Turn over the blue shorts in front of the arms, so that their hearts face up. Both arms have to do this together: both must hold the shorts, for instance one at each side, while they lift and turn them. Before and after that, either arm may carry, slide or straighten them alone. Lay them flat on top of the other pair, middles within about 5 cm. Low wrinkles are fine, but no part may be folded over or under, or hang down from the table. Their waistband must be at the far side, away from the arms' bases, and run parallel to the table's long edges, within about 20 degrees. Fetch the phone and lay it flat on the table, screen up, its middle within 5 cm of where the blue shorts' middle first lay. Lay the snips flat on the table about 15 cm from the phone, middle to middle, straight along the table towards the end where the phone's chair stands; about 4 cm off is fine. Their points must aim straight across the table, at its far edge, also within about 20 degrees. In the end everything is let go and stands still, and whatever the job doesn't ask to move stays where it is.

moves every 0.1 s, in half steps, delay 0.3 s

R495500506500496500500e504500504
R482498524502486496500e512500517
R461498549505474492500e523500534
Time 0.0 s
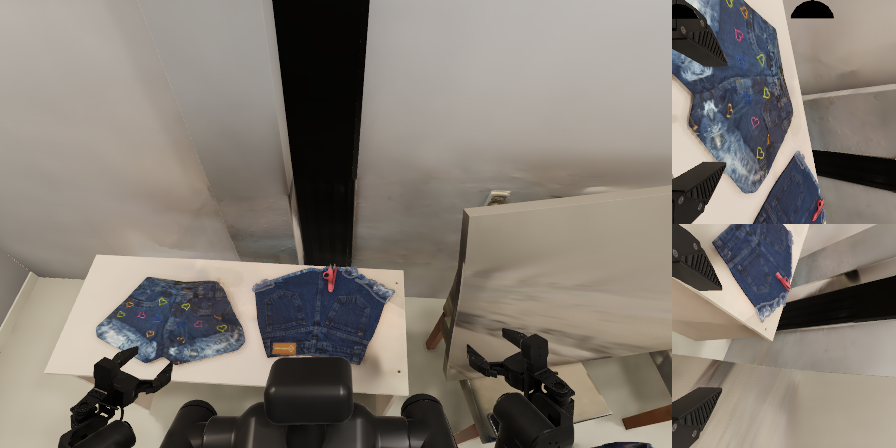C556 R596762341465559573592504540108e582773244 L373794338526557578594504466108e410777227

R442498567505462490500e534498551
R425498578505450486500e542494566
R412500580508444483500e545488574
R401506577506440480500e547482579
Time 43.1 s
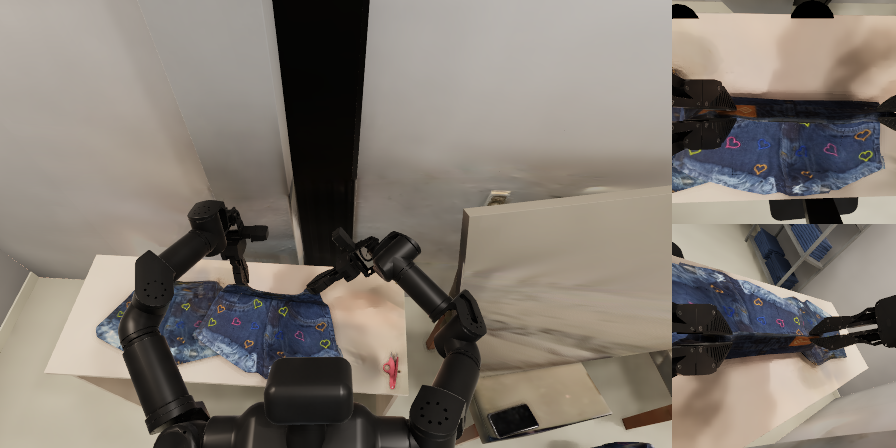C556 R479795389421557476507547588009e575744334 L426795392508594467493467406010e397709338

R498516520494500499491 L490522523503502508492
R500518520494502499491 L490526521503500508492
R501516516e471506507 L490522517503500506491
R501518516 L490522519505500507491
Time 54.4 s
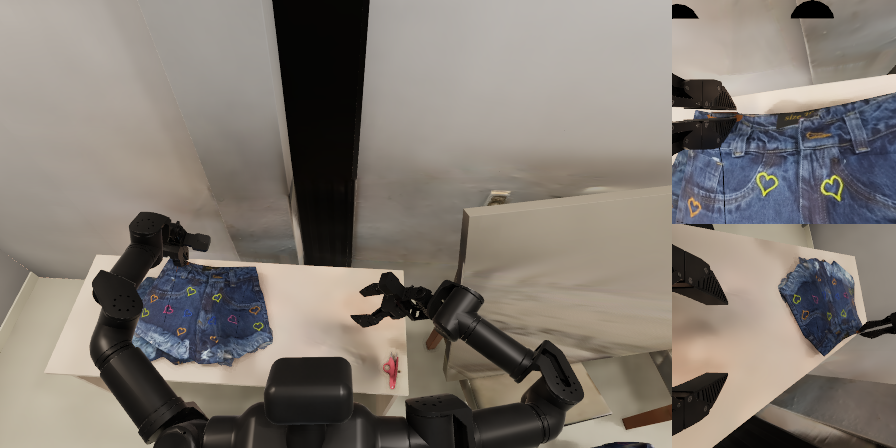C556 R515791373429567521534507594083e615730294 L369803417485597520484517403010e380712328

R518500474500504498500 L464508497502500502492
R520500474 L464508499504500504491
R519502470500504498500 L464506497
R516504477 L472506495502500502492
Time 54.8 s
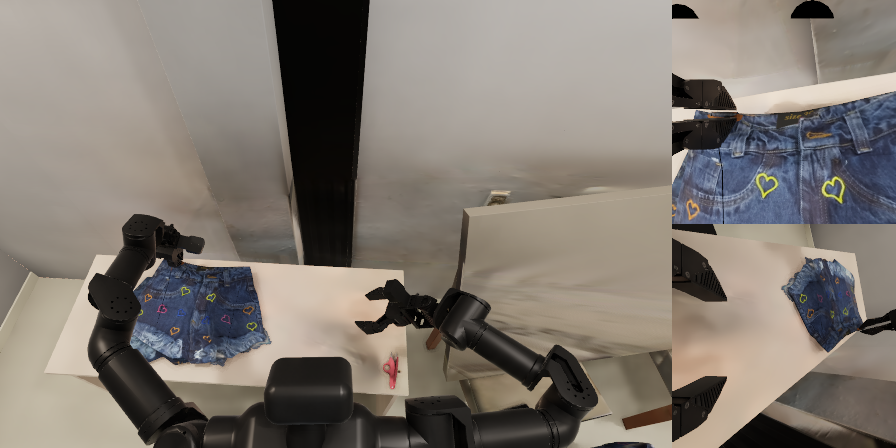C556 R518790369430567524537505593089e618723290 L365803417485596522482519403010e379712327

R514506475498502500507 L472510497
R516502475500504500507 L472514497502502502492
R519504472500504498506 L470514497504502502492
R519504472498504498500 L472514497
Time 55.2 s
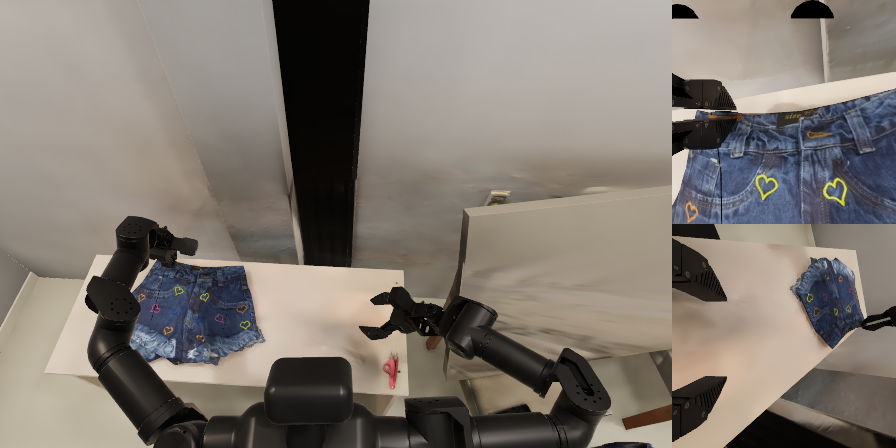C556 R521789365431567527540504592090e619714285 L358804418483596524482521404010e378714326

R516504475 L470514495502500502492
R514502479500504498500 L476512498
R514502481 L480512498502500502492
R512504479 L480510498
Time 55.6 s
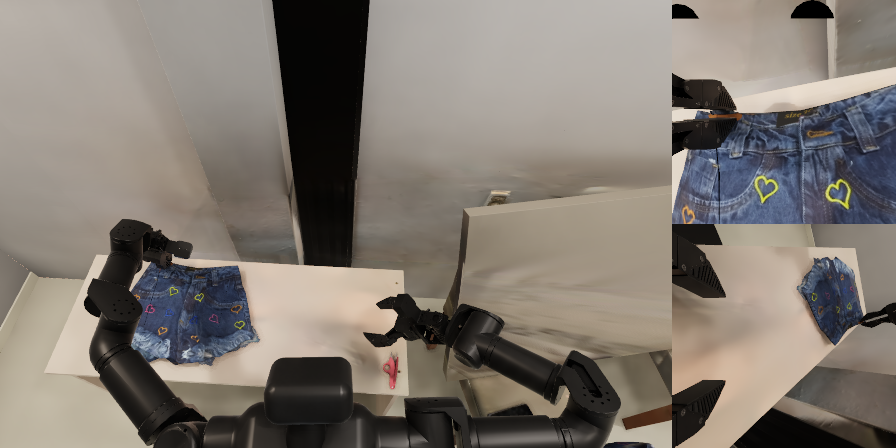C556 R524789361432567530542503591096e620706282 L353806418483595527480523405010e378716326

R512504483500502498500 L484510499
R509502485e494472495 L484508499502500502492
R507504487 L490508499
R507504489498502500500 L488508497
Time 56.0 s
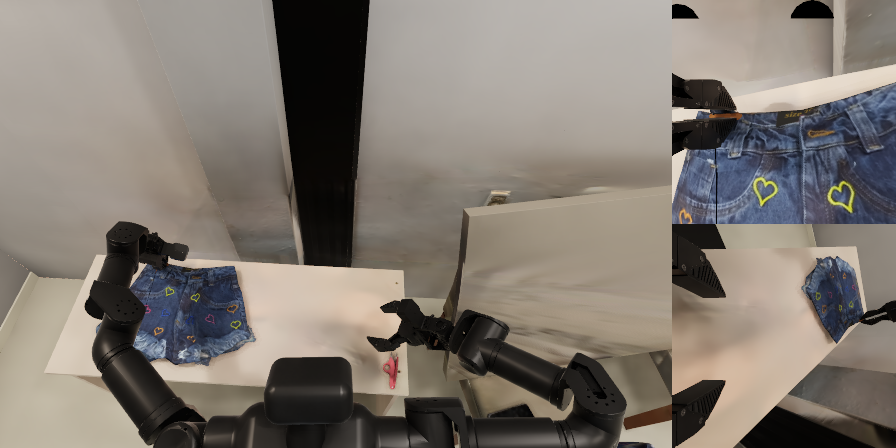C556 R527788358433567531544502590096e619701279 L350808418482594528480524405010e379718327

R507502489 L486508497
R507502489 L488508497
R507504489500502498500 L490508497500500502492
R505502490 L490508497
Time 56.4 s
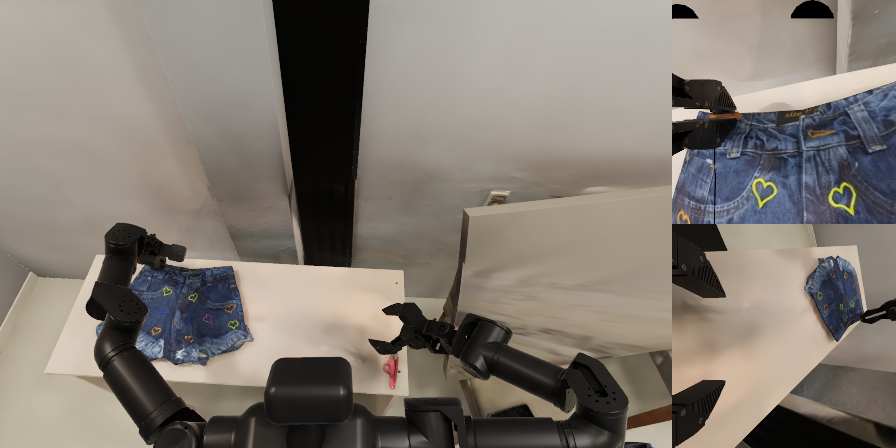C556 R528788356433567532545501589096e619696278 L348809418482594529480525405010e379720327

R505502490 L490506499
R505502492 L490506497502502502492
R505502492 L492506497e496498498
R505500492500502500500 L492506495
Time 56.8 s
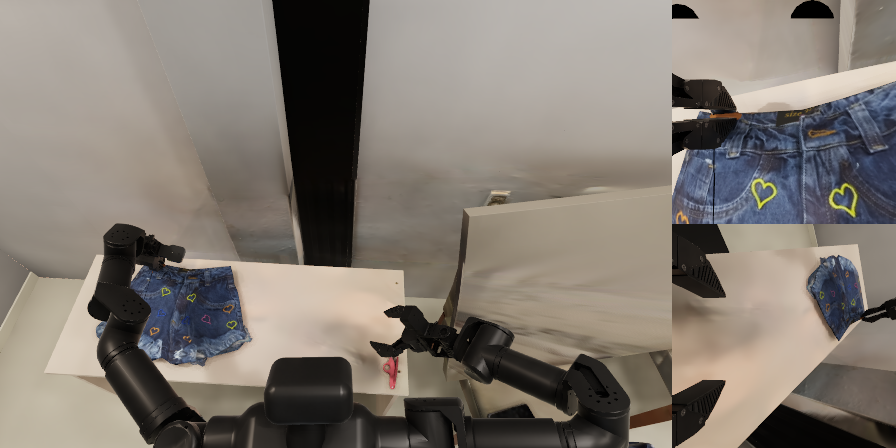C556 R529788354434567533546501589096e618694277 L347810418481594529480525405010e380721328

R505500494 L492506497
R503502494 L492506497
R503502494 L492506497
R505500494 L492506497
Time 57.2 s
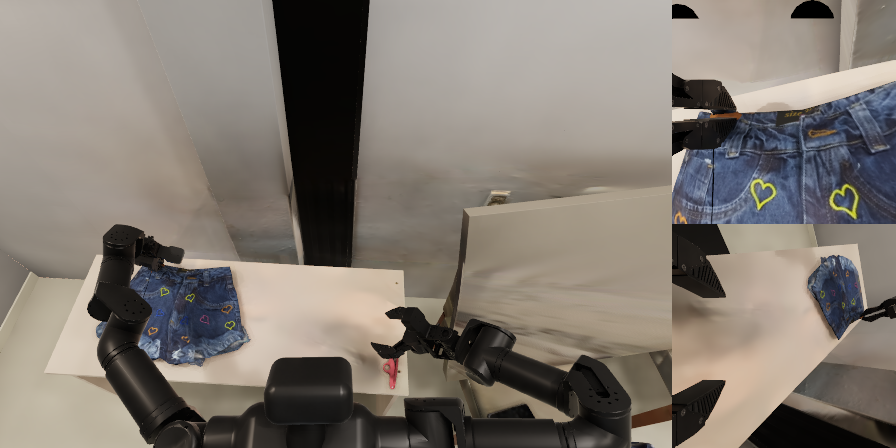C556 R530788353434567534546501589096e618693276 L346810418481593530479526406010e380721328

R505500494 L492508495
R505500494 L492508495
R503500492500502500500 L492506497
R505502492 L492506497
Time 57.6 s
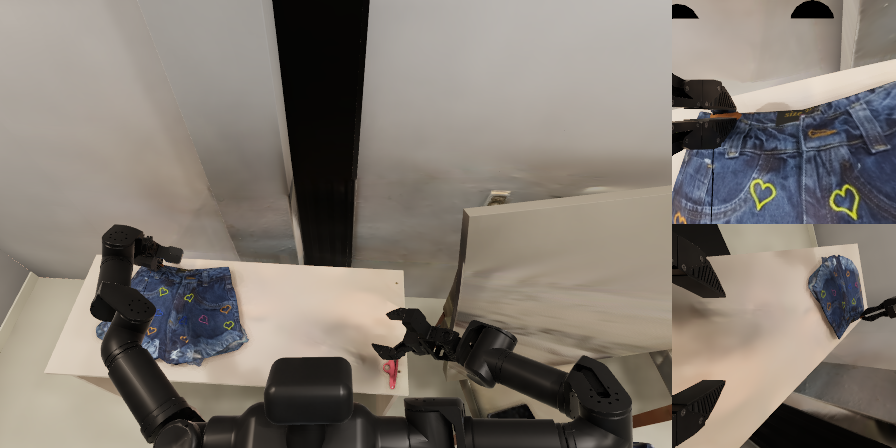C556 R530788353434567534546500589096e617691276 L345811418481593530479526406010e381723328

R503502494 L492506497e494498495
R502502498 L494506495e491494493
L498506496e487488493
L498506496e487486493
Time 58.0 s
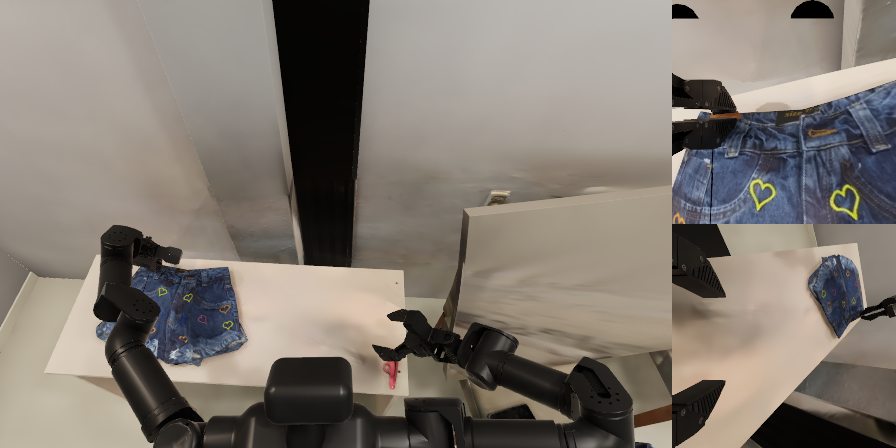C556 R531788352434567535547500588096e617690275 L344811418481593530479526406010e383725329

L498504498e489488493
L498504498e491488493
L500504498e487484493
L500504498e487482493
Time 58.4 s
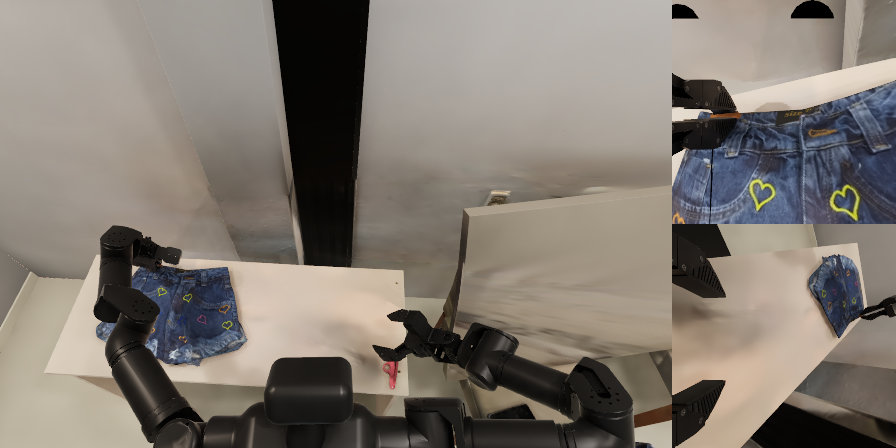C556 R531788352434567535547500588096e617690275 L343811418481593530479526406010e383726329

Le487484493
Le489484493
Le489484493
L500502498500500500532e485486491
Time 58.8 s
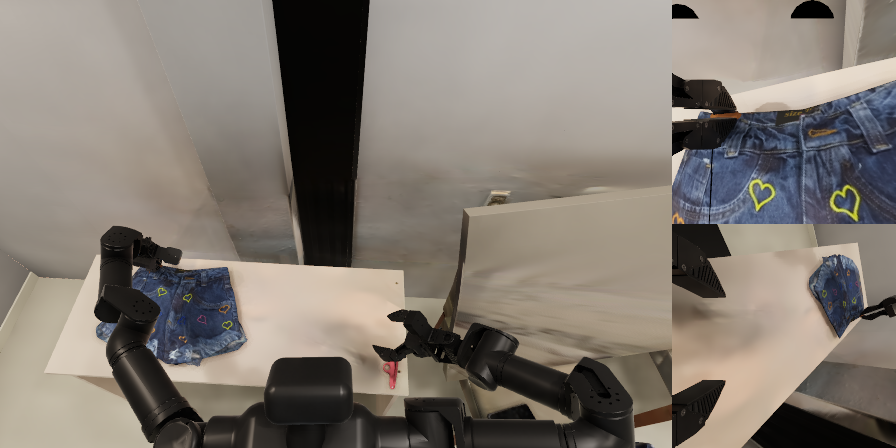C556 R531788352434567535547500588096e617690275 L343812418481593530479526406010e383726329

L500500498500500502532e485486491
L502496502502500500526e489486493
L501492506502500498511
hold
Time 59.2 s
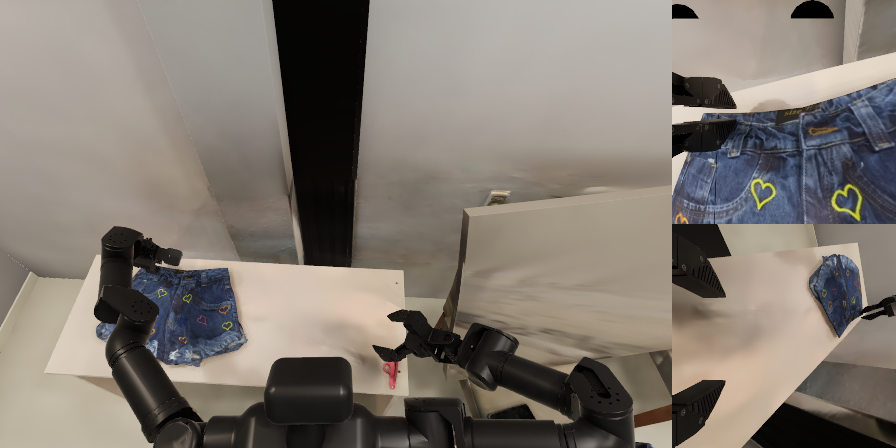C556 R531788352434567535547500588096e617690275 L343812417480593529478525406014e383726329

Le492492495
Le491490493
Le490490495
L500488498e481476488
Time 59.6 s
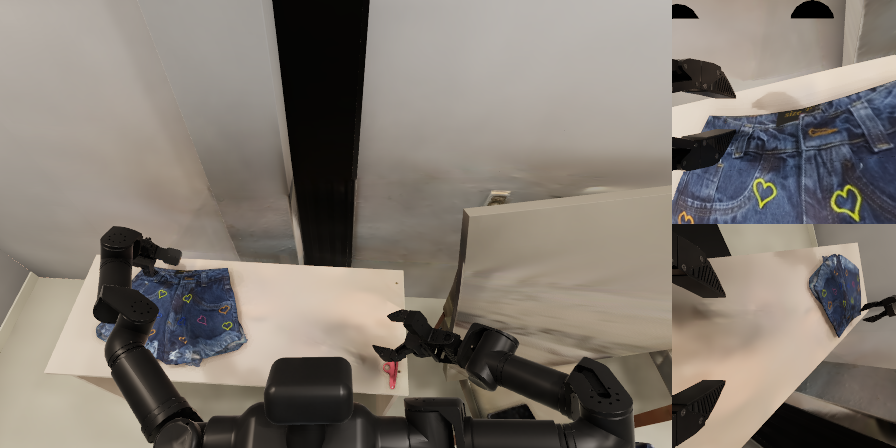C556 R531788352434567535547500588096e617690275 L343812417480593530479526406040e382725329

L499476494e472464481
L499468494e470462479
L500472496
L502472496
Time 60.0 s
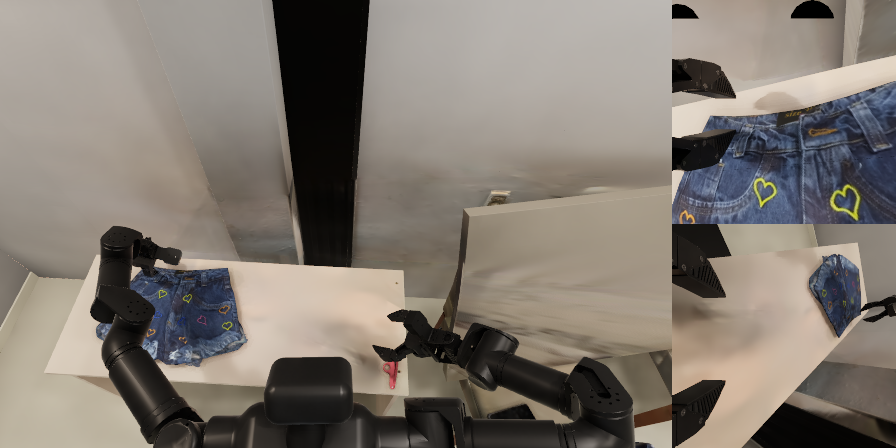C556 R531788352434567535547500588096e617690275 L343811417480593530479526406040e381724328

L501472494
L500470496
L500470496
L500482498
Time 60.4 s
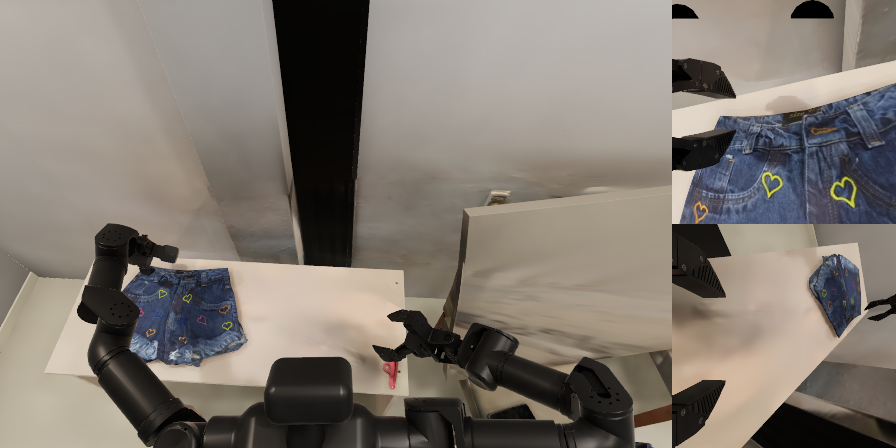C556 R531788352434567535547500588096e617690275 L343805416481593530479526406040e376718324

L498494500
hold
hold
hold
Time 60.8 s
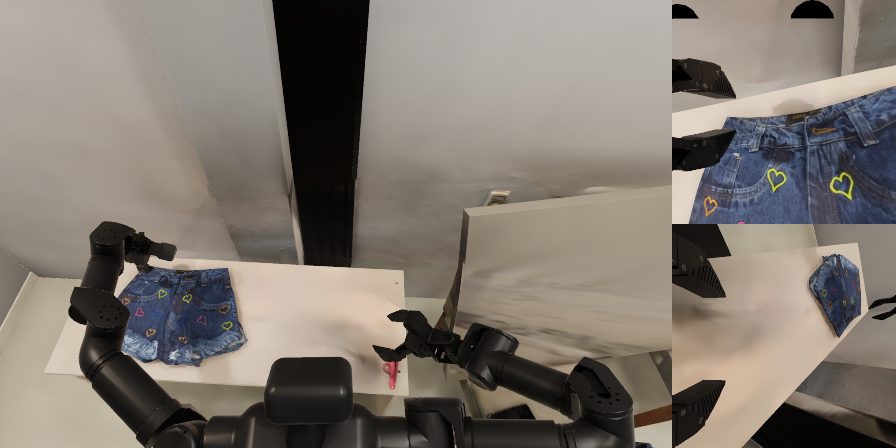C556 R531788352434567535547500588096e617690275 L343801415481593530479526406040e374714322

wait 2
L499498494500498498500e491498491
L490496477501494494500e476496474
L478490454501486486500e456496450
L472480437504482478500e444498427
L472468429506480474500e438502408
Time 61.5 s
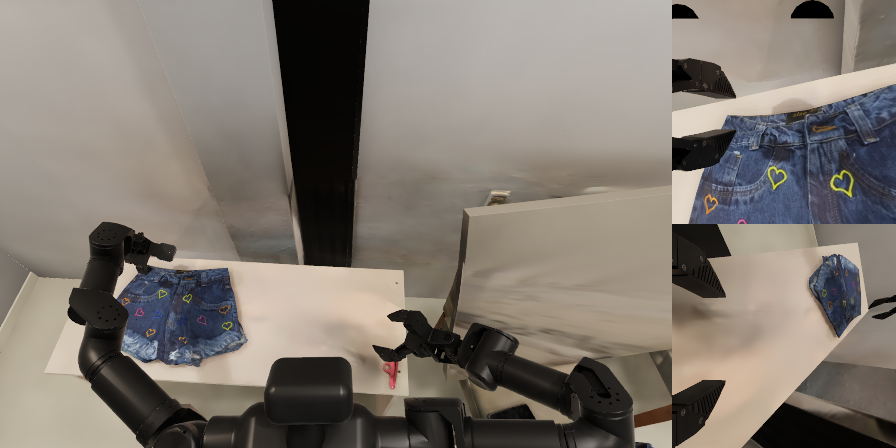C556 R531788352434567535547500588096e617690275 L343801415481594530479526406040e374715322

L473454423510478473500e440508392
L477440422514478473500e445512379
L477430420516480473500e457518374
L481426422518482478500e471524379
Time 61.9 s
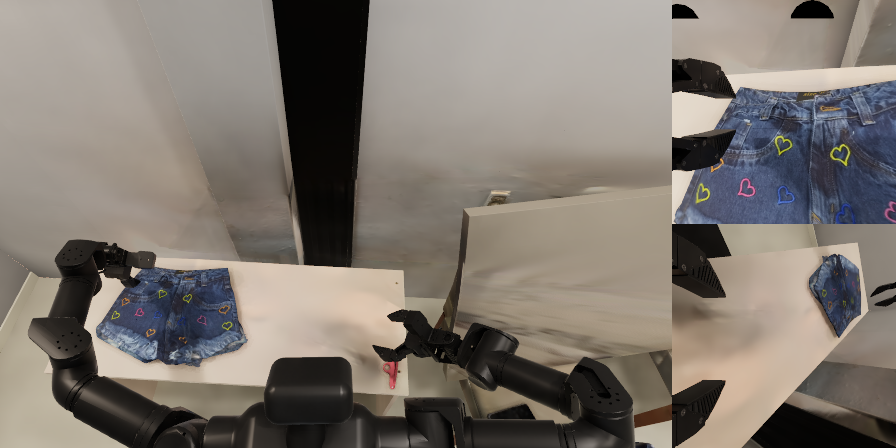C556 R531788352434567535547500588096e617690275 L336797399491595529497529404040e362715305

L479426426518482484500e482526386
L484436432515486487500e493526403
L489448449513490491500e499524428
L495468471509494495500e502514458
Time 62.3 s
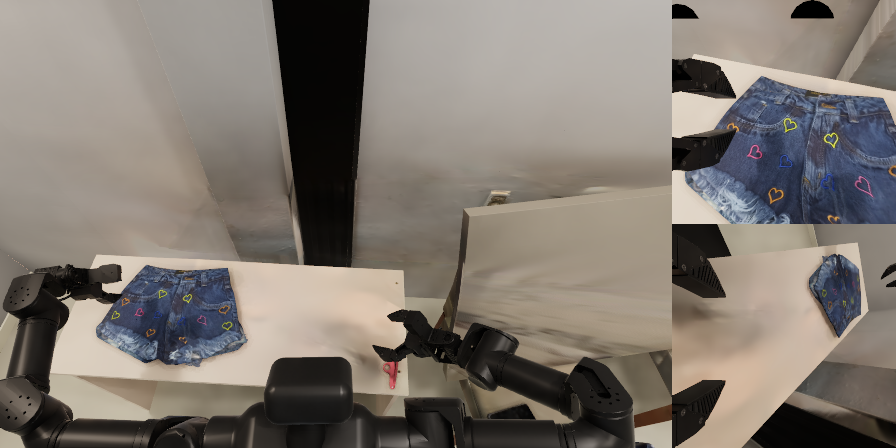C556 R531788352434567535547500588096e617690275 L331784381503592538517537409040e354719280

L499484492e501504484
L500494498
hold
hold
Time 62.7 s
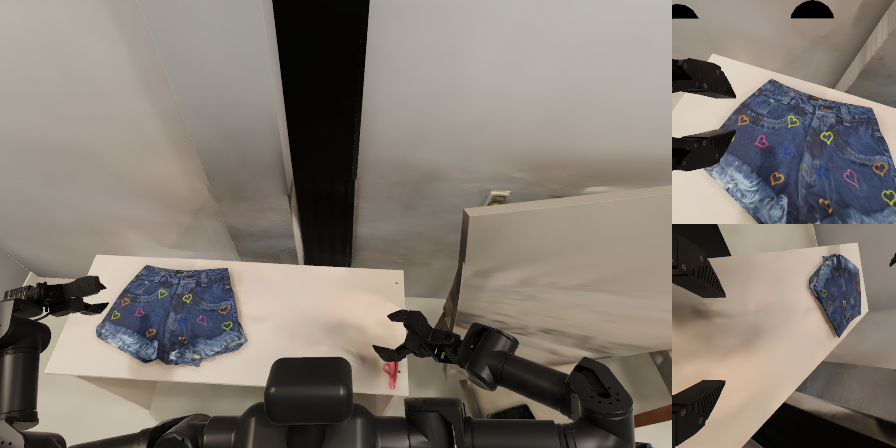C556 R531788352434567535547500588096e617690275 L328776372505589545525542413040e353723267

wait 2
R508508497500500496500e500498496
R533528489499498488500e501502490
R566554480496498480500e502506480
R597576473495498471500e503510472
R620592461493498465500e503514466
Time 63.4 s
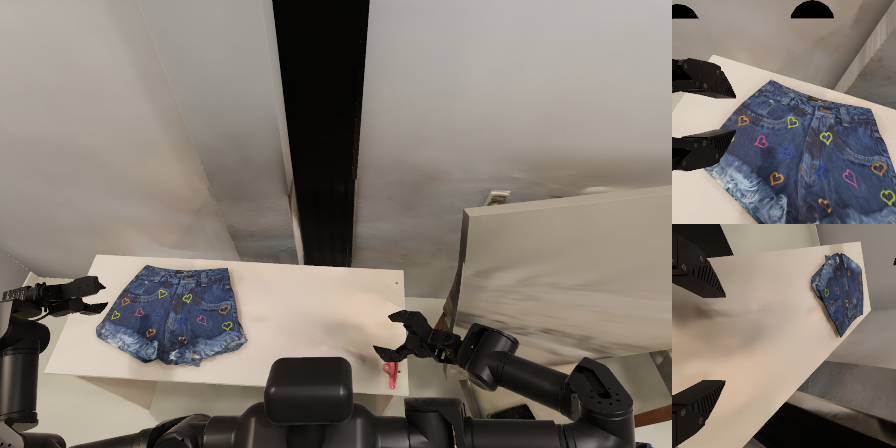C556 R533789351436569534547499588096e617690274 L328775372505589545525542413040e353723266

R635598450489500463500e503518464
R644596443487500461500e503520462
R640588438487500463500e501522462
R628578437487502467500e501522466
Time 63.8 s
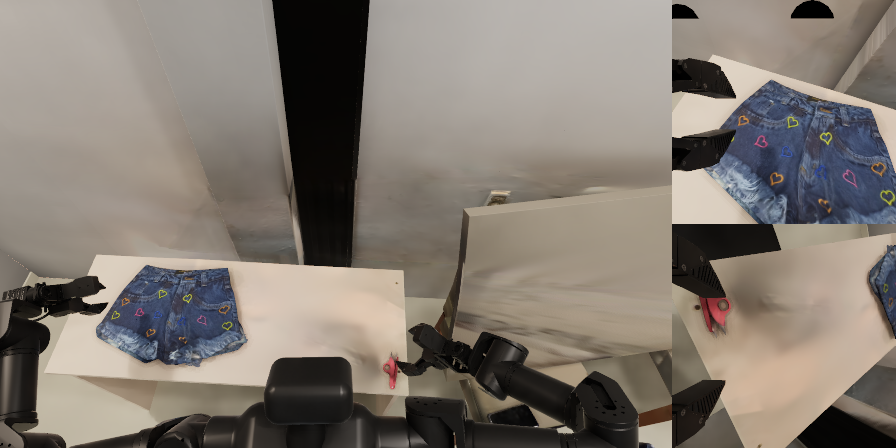C556 R554806344452583530543493590096e618692269 L328775372505589545525542413040e353723266

R610564442489502471500e501520472
R581546453490502479500e500516478
R547526470493502487500e499512486
R517510489e501504494
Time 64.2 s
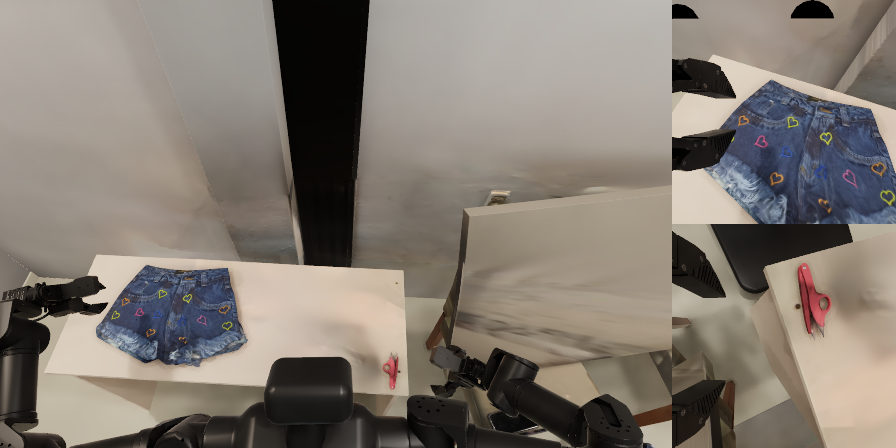C556 R582824331476595521541490591096e618696262 L328775372505589545526542413040e353723266

hold
hold
hold
hold
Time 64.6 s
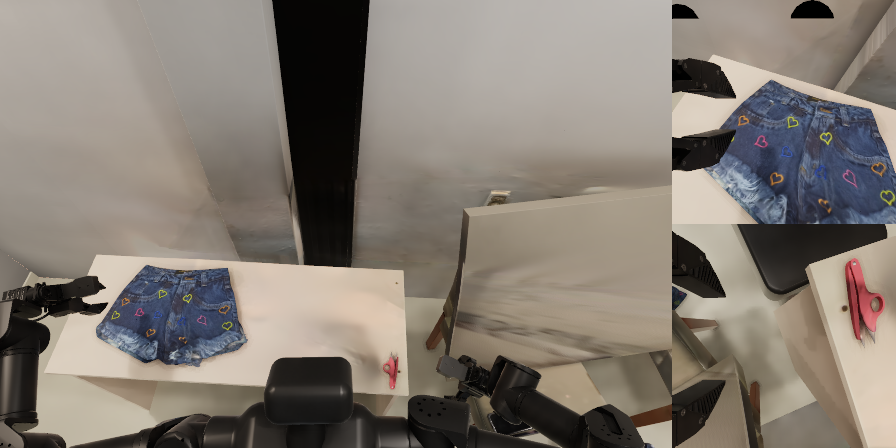C556 R591828326485597518541490591096e618699260 L328775372505589545526542413040e353723266

R516514495498498496500e501504506
R562554480495494484500e506520523
R621602453489490465500e512542541
R663634424484482450500e513562557
R681638410481470444500e508576565
R681626404479458442500e502584562
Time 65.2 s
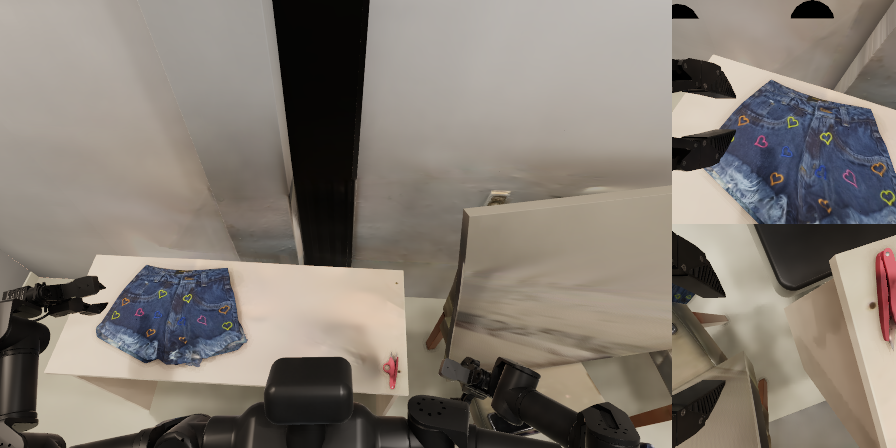C556 R600835324493598516536487592096e619702263 L328775372505589545526542413040e353723266

R660602416483450446500e495586554
R626578435486448455500e490580543
R586556456487454467500e489566531
R545534472492470481500e490540517
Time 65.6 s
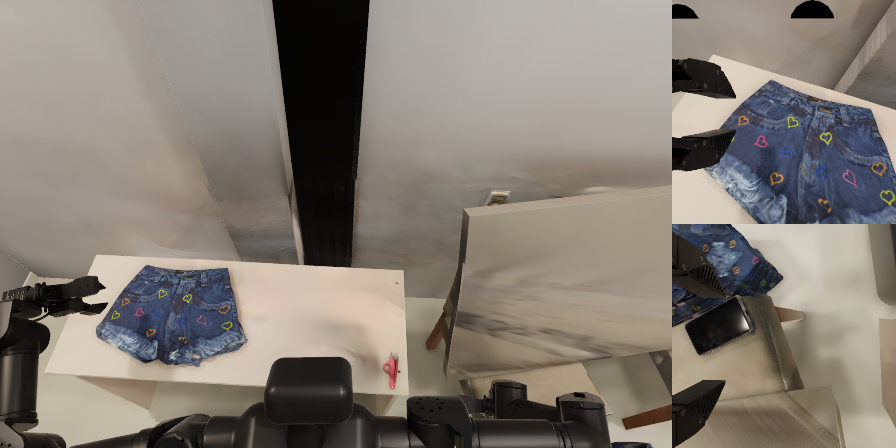C556 R637860310531595511506487599096e620716275 L328775372505589545526542413040e353723266

R517512489497488494500e495516508
R504502498
hold
hold
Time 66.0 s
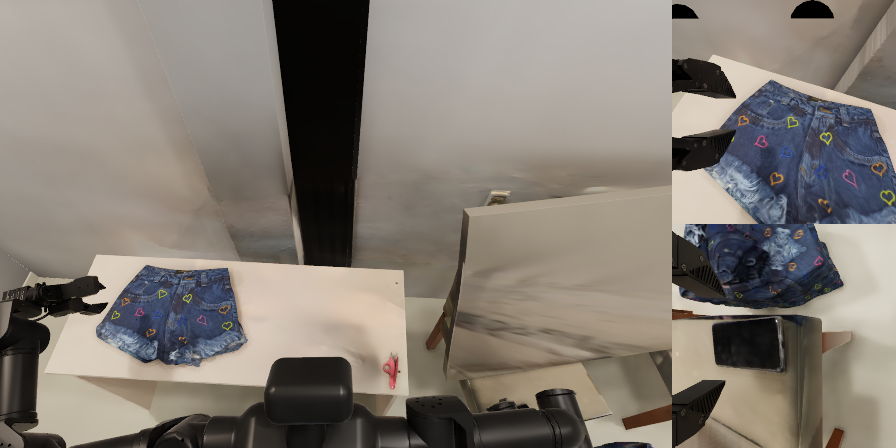C556 R652870303546588515477495597096e619728280 L328775372505589545526542413040e353723266

hold
R506510505
R511520509500496500500
R509526513
R510524505498496500500
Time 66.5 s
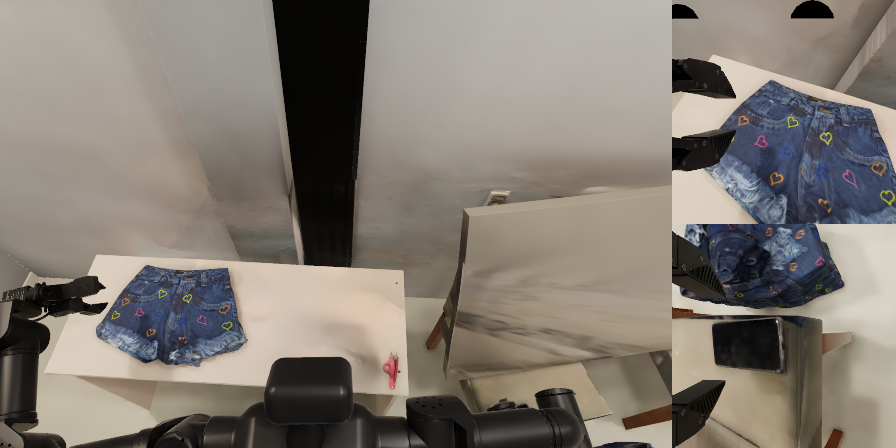C556 R653870303546587515477495597096e618729281 L328775372505589545526542413040e353723266

R508526505
R510526505498496498500
R510528505500496498500
R508530505500496500500
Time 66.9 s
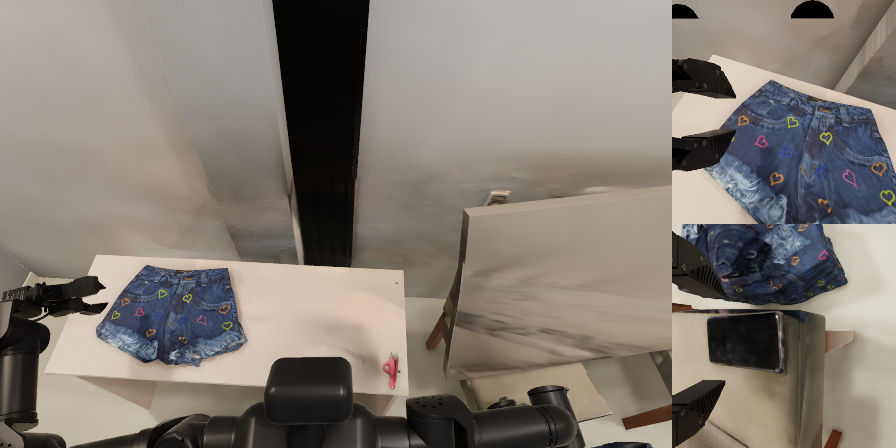C556 R654874305545588517474495597096e617732283 L328775372505589545526542413040e353723266

R510528503
R510526505498496500500
R506526503
R504524498
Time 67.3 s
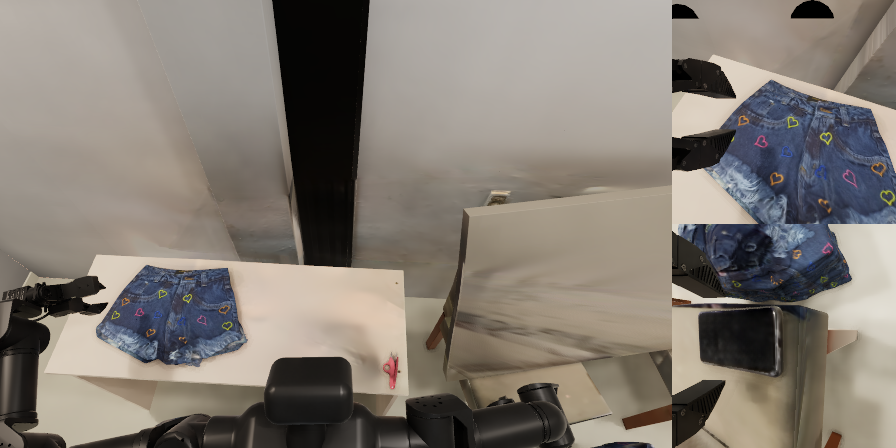C556 R657880307546587518472495596096e615738286 L328775372505589545526542413040e353723266

R500518498
R500510498500500500463
R498504498500500500463
R498502498500500500469
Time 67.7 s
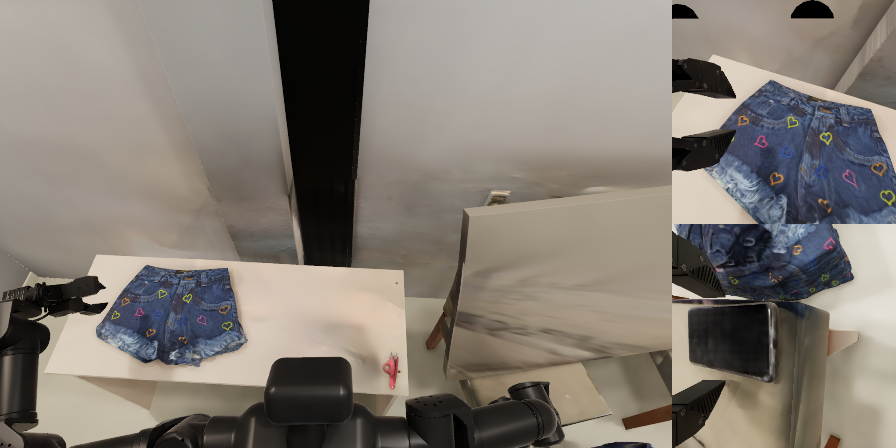C556 R658885308545587518470496595096e613743287 L328775372505589545526542413040e353723266

R498502500500500500478
R498502500500500500478
R498502500500500500478
R498490496
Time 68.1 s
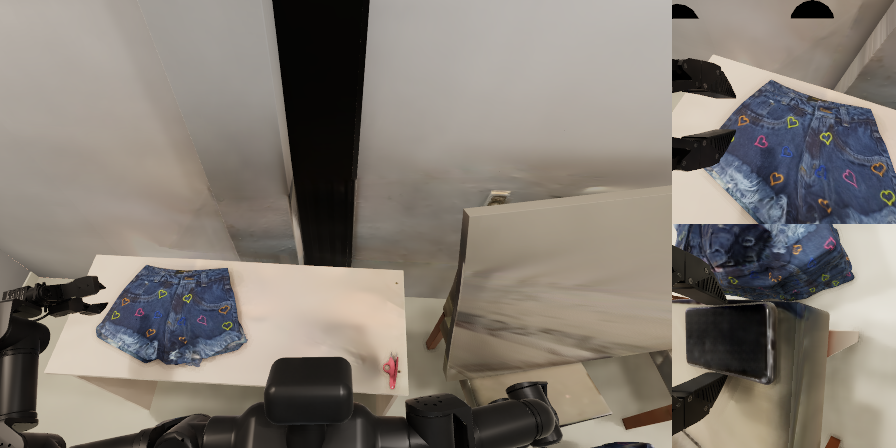C556 R658886308546587518470496595082e612744287 L328775372505589545526542413040e353723266

R499478494
R505468494
R508472499
R504474498
R504470496
R507466495
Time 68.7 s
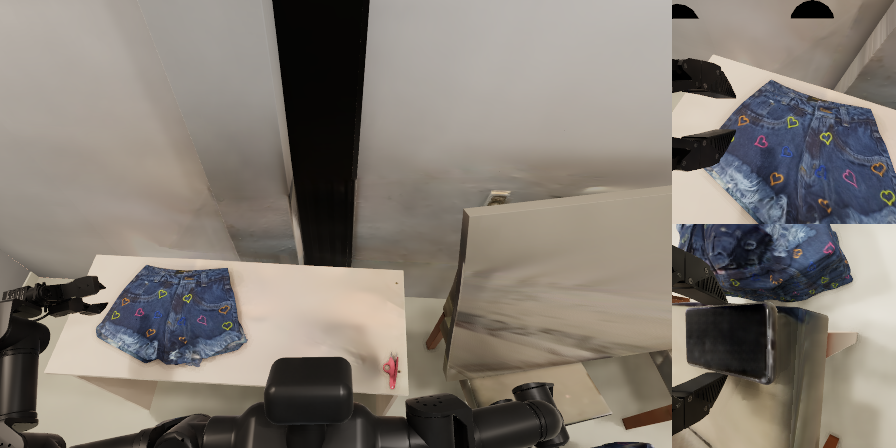C556 R658882307545587518470496595082e614740286 L328775372505589545526542413040e353723266

R506474497
R504488500
R504494500
R506496501
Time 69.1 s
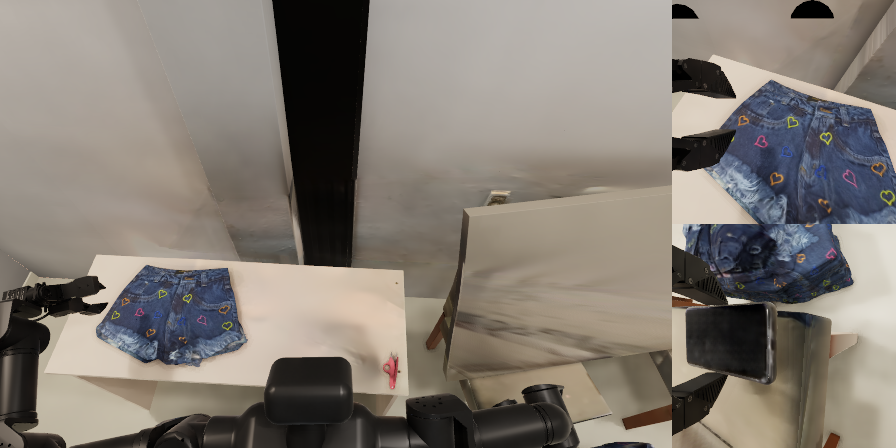C556 R657877306545587518470496595082e616735284 L328775372505589545526542413040e353723266

R506496501
R506496501
R506496501
R504498500
R502498500
hold
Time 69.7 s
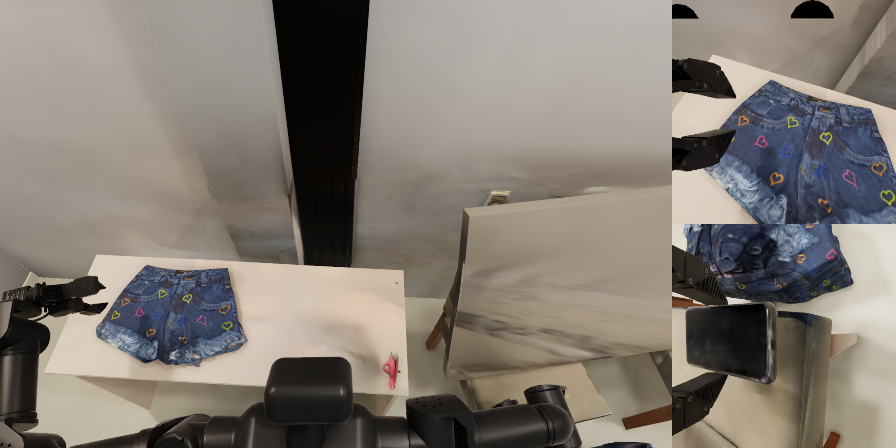C556 R657876306545587518470496595082e617734284 L328775372505589545526542413040e353723266

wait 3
R498500500500502502490e500496500
R489496505498506504490e502490498
R477488512497510508490e506480497
R460482524497514512490e509472495
R445474531495518516490e509466491
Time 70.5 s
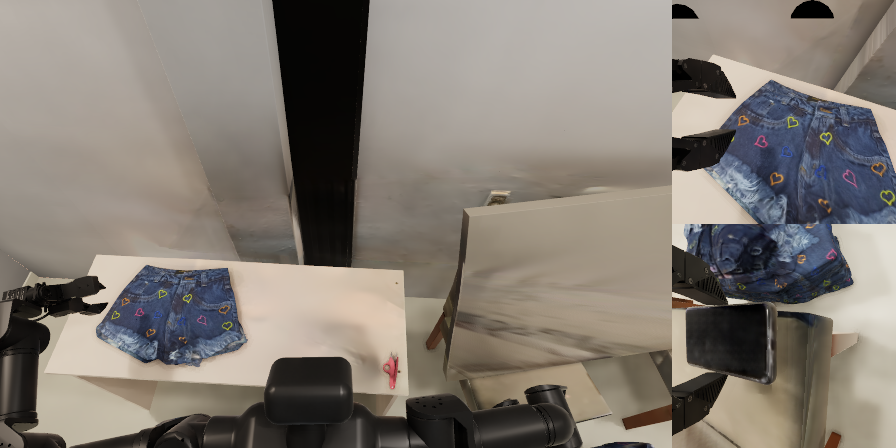C556 R658876305545588517472497596082e617733283 L328775372505589545526542413040e353723266

R426464539496520520490e509460487
R409454548496520524490e510456481
R393442553493516528490e508454475
R382426560493512530490e507454467
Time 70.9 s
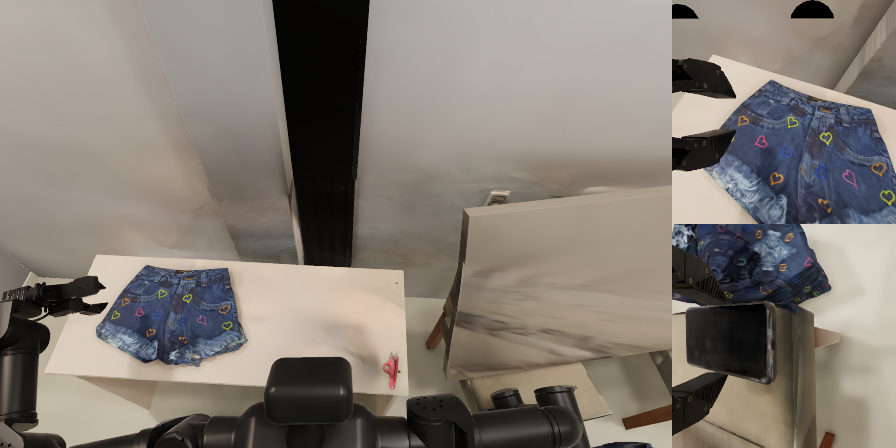C556 R649872308539592507483500598082e619727282 L328775372505589545526542413040e353723266

R372410559495508532490e506456458
R367396554495502532490e503460450
R367384546495494530490e501468446
R370376540497490528490e497474442
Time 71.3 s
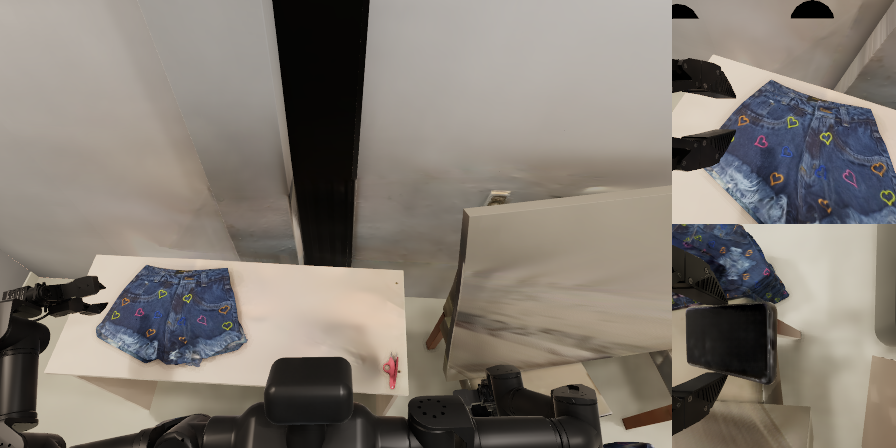C556 R627859315521598496494506600082e620718276 L328775372505589545526542413040e353723266

R379372527498486526490e495482441
R392374514498482522490e493490441
R407380504501478516490e491496443
R420390493501478512490e489502445
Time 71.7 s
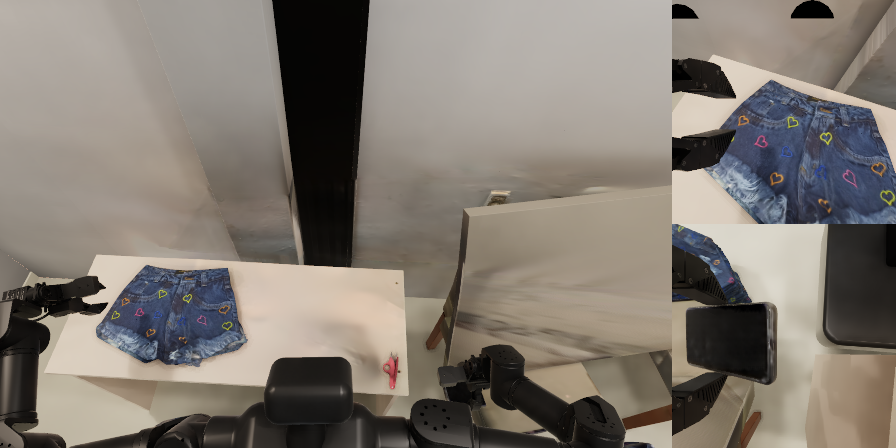C556 R604839321503599490490510599082e620712266 L328775372505589545526542413040e353723266

R435404486501478508490e488508451
R451420486502480504490e490510459
R463436487502484502490e491510469
R473454490502488502490e492508477
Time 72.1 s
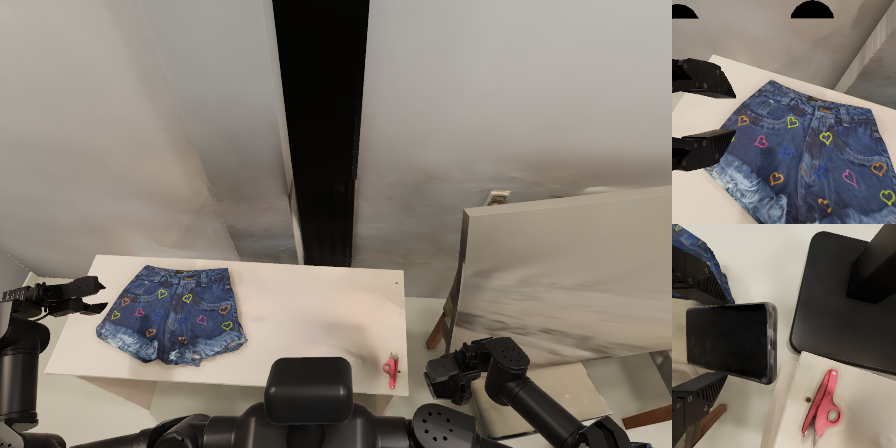C556 R583813318493599485473512595082e618711254 L328775372505589545526542413040e353723266

R482472494502492502490e495506486
R492488499e499502494
R496496502
hold
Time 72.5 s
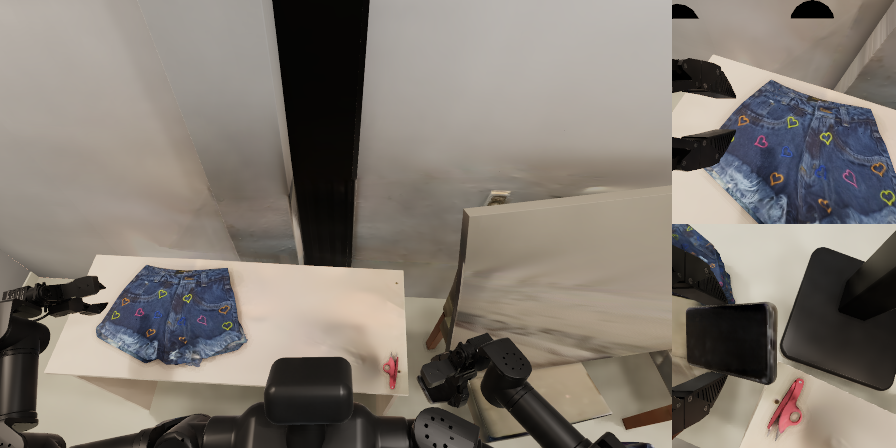C556 R577801315493598484463512592082e617713248 L328775372505589545526542413040e353723266

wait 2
R497500508502496500490e502500504
R496504524506492499490e506502519
R494510548512486497490e511506535
R486514569518478498490e515510554
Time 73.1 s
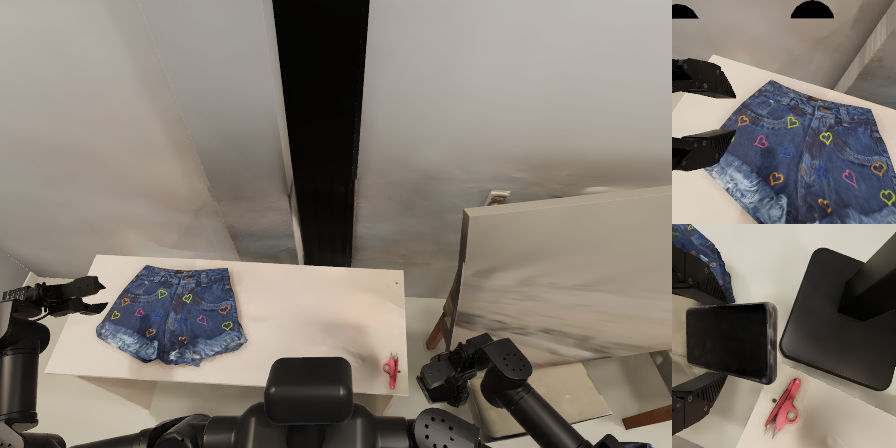C556 R576801315493599485462511592082e617713248 L328775372505589545526542413040e353723266

R476518590522470498490e516512572
R464518605524464498490e516514590
R449516616528458499490e511512603
R435514623530452497490e504510613
